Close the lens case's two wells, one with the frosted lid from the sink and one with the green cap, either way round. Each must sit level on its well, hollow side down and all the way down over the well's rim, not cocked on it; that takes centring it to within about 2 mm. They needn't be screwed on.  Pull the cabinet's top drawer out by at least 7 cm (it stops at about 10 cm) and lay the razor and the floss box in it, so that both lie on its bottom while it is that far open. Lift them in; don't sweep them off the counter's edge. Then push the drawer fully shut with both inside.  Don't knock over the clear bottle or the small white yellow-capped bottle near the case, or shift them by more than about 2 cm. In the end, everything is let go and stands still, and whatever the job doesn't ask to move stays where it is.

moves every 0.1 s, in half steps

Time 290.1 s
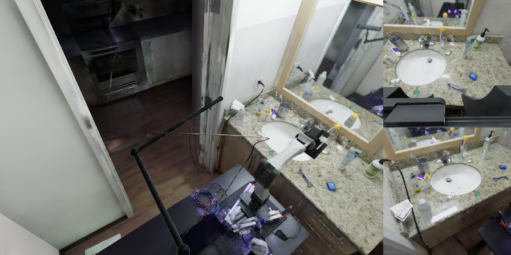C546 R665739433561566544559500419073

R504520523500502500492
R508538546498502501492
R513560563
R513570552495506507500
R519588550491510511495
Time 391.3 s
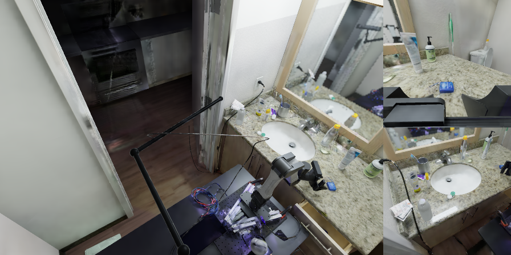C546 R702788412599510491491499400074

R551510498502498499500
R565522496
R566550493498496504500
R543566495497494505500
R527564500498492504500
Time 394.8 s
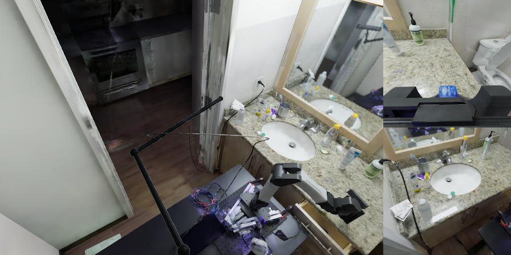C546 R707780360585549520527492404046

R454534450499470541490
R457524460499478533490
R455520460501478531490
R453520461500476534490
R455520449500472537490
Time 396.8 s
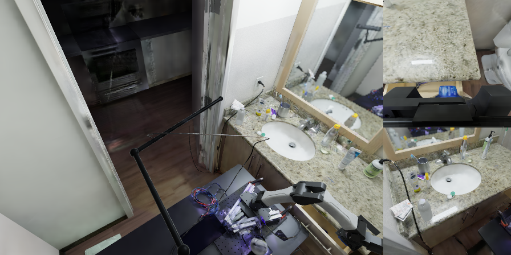C546 R698797335551579533551503414046

R494538505494500511490
R494530505492500509490
R493522504494500508490
R491520505494500508490
R490520506494500508490
R490520506494500508490
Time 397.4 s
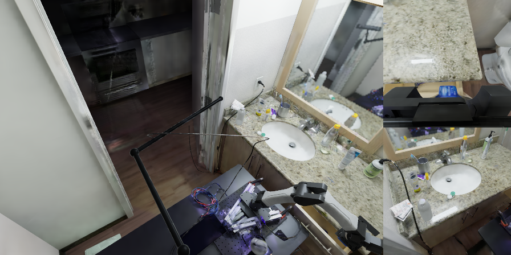C546 R699799335550580533551503414046

R490520506494500508490
R492514507495500507490
R497506503
hold
hold
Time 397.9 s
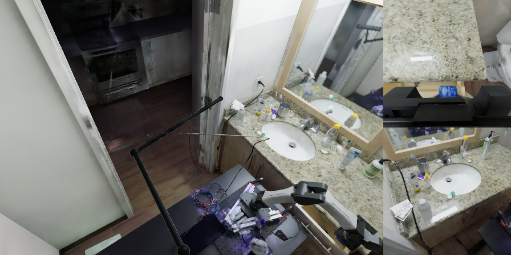C546 R698801336547582531552502415046

hold
hold
hold
R504510505
R509522508
R516530510
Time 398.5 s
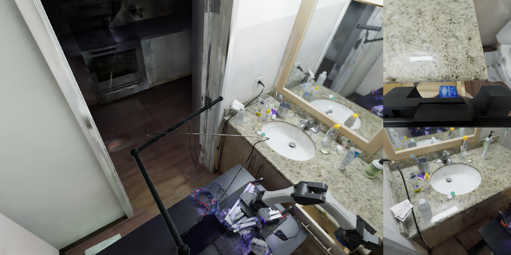C546 R698803336548582531552502415046

R522536513
R520544511
R516546510
R510546505
R508546501
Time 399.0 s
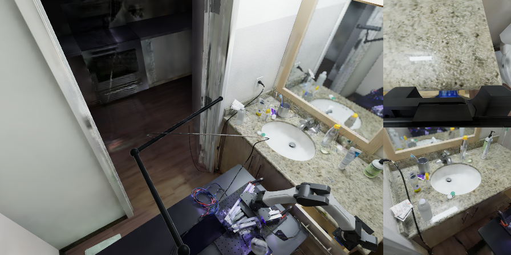C546 R701811338547582531553502415046

R507544499
R504546499
R504532499
R504520499
R506508498500502500517
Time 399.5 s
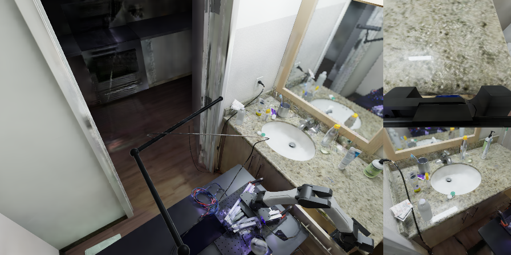C546 R701816338548582531552502415047

R503506500500502500517
R501506502501502502514
R501506502
R500506503
R500504503
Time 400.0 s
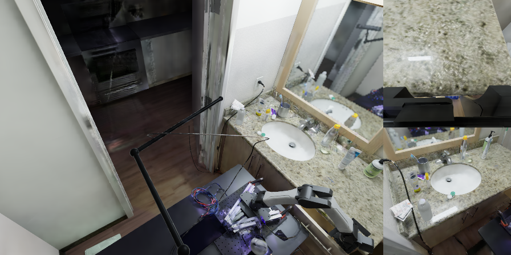C546 R701817338548582531552502414063

hold
hold
R497472497
R495442497
R484418490
R476394484
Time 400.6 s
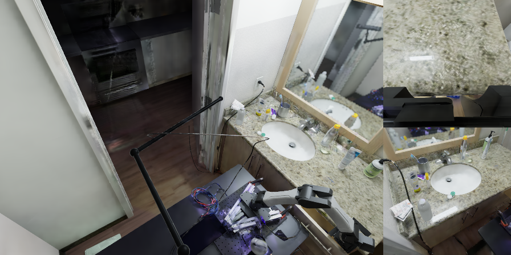C546 R700816339545583532552505414063

R474374480500500494500
R475356477499500487500
R466362482500498482500
R454374495503496479500
R434410512507494481500
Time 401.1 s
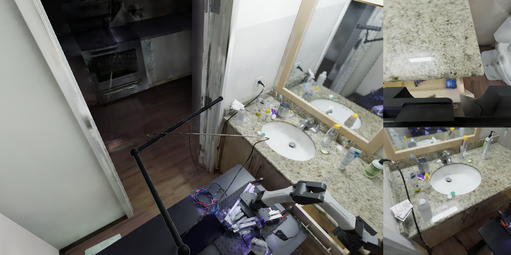C546 R695799334550581530549501413063

R417448527509494486500
R416474531509492489500
R446476523505492490500
R465468515501492486500
R474458509498492483500
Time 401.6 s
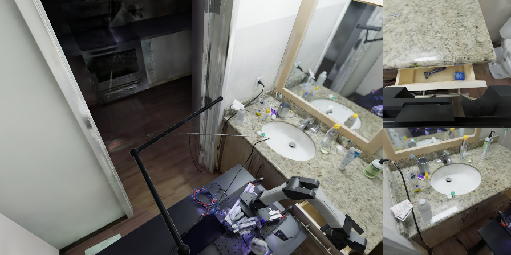C546 R682800339548581534549507413063

R471458509500494482500
R476458505497494481500
R483462504497494481500
R487462503497494481500
R490462501497494481500
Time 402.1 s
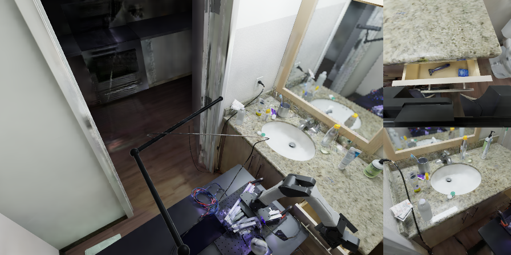C546 R676800340549580536550508414063

R492462499497496481500
R492462499494496481500
R494462500494494481500
R502462499494494481500
R506462495496494483500
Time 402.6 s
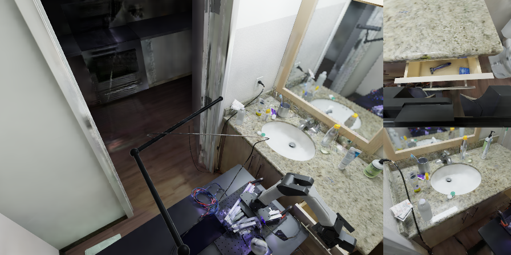C546 R673800341549579536550508414063

R507462496496496483500
R507462496496496483500
R507462496497496484500
R507466496495496485500
R504478499498498491500
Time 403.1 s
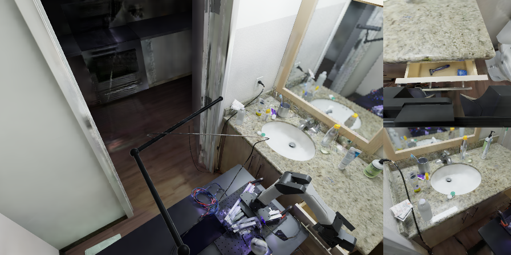C546 R674796340554577535551503414063

R501492502
hold
hold
hold
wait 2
R484524490508500488460
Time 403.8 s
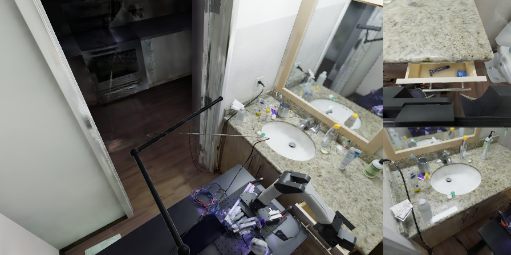C546 R674796340555575536552502415056

R467544481516500473460
R461564476521500463465
R470572478521498458486
R501552489514492464506
R516562500512490468500
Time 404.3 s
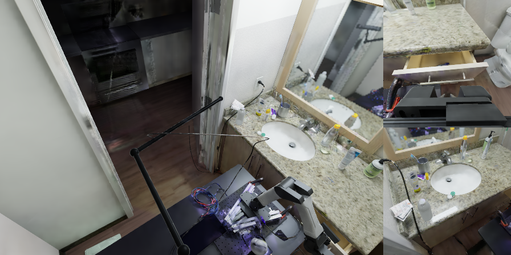C546 R665808336569560541549505413013

R525568505509490468500
R520556504509494477500
R517566507510496481500
R522564504507498478500
R538556510507498481500
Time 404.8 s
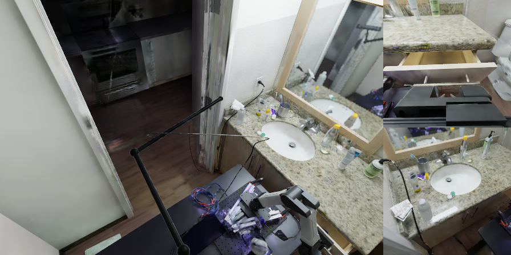C546 R668819338575547547552502415013

R541542520505498488500
R559520525503500492500
R575508535
R586508544
R589506545506502500500
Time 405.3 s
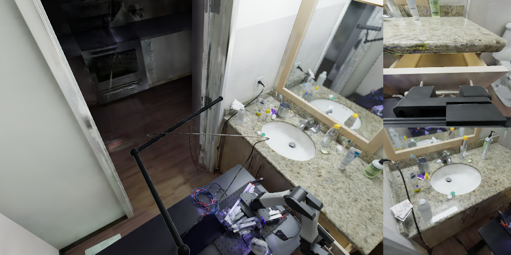C546 R677822343577544547552501415013

R577504537
R575504535
R569504530506502498500
R554504522
R554504522
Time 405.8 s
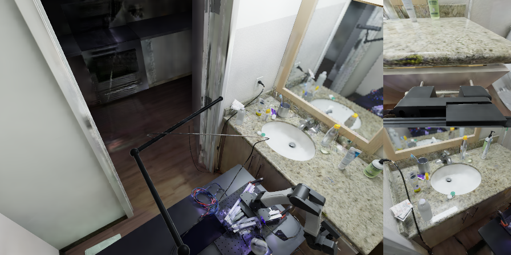C546 R687822349576544548552502415013

R552504521
R546504516
R544504514
R544504514
R546504516
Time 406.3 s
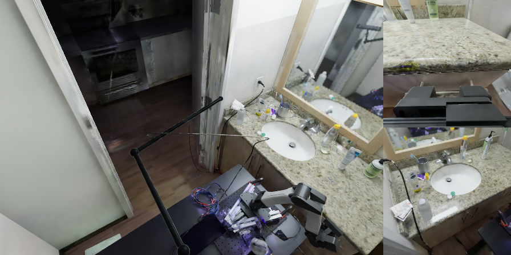C546 R691822351577543547551502414013

R546504516
R544504514
R544504514
R544506514
R546504516
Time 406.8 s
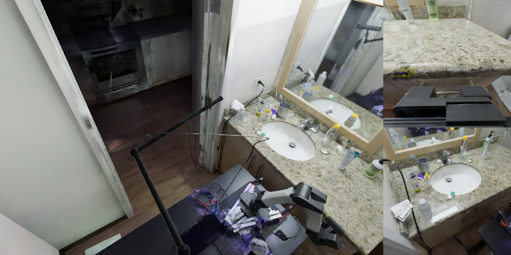C546 R694822353577543547551502414013

R542504511
R536506508
R531506505
R528506505
R528504505
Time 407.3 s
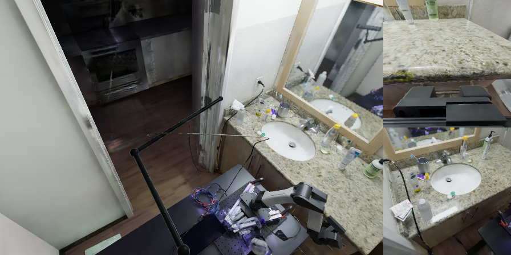C546 R695823354577543547551502414013

R528506505
R525504505
R521500503
R518494503
R518492503
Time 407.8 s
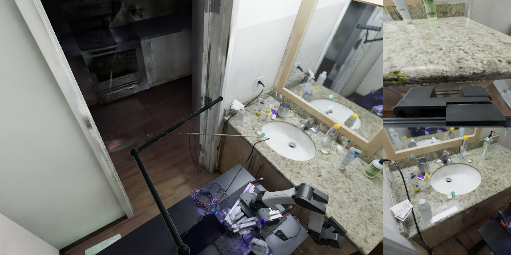C546 R697824354577544547550504414013

R491492487496498495500
R465492472496498495500
R446474462496498495521
R427456455499498498521
R420424463501498502540
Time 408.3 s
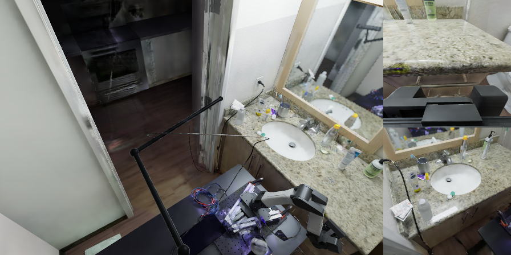C546 R693821348578543545550500413042

R426398482503496503537
R444422503505494503526
R458458513508494506505
R465492517511496509500
R463504519510498512500
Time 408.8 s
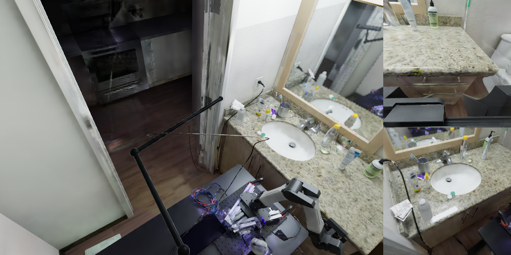C546 R688810345578542546552497414074

R469502513508500509500
R471498509507500508500
R477496510507500505500
R480496507507500505500
R484498506
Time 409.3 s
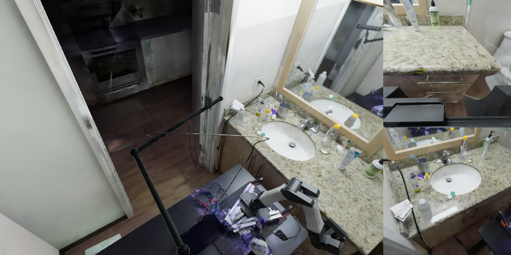C546 R686809346577542547552500415074

R488502508
R492504507
R495504504
R497504503
hold
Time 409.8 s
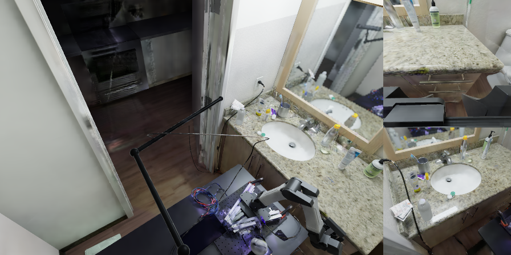C546 R685809347576543548552502415074

hold
hold
hold
hold
hold
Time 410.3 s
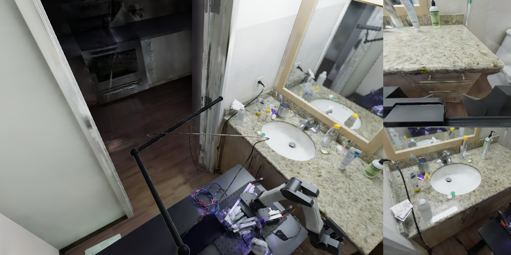C546 R685810347576543548552503415074

hold
hold
hold
hold
hold
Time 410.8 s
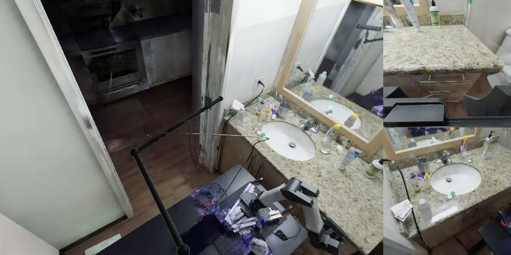C546 R685810347576543548552503415074

hold
hold
hold
hold
hold
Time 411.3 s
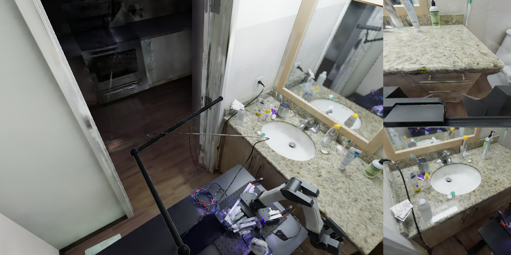C546 R685810347576543548552503415074

done
